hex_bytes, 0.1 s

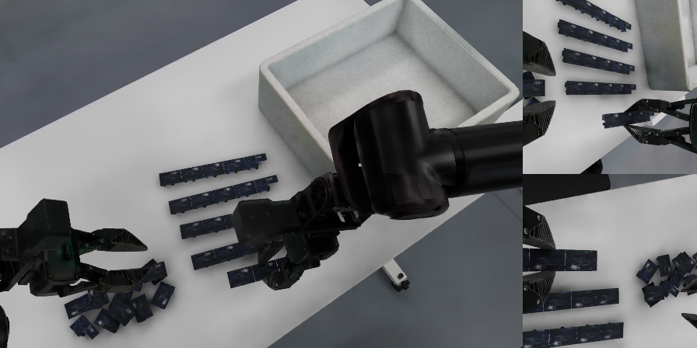R 8 766 221, -40 91 -12, -27 1 96, 26. L -183 735 229, 70 68 22, 31 0 -95, 32. Camera 834, 0 89 46, 100 0 0

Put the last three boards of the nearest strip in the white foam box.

80D7FF7E0800800800FFF7FF7FF8117FA7FA809AB1
